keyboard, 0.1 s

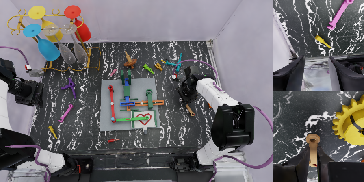R 293 804 250, -2 100 4, 88 0 47, 14. L -457 670 198, 3 100 8, 100 -2 -9, 42. Camera 839, 1 93 37, 100 -1 0

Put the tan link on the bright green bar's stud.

R> a5 r4 s2 i2 e2 j1 x14 L> d13 r4 s2 i1 l3
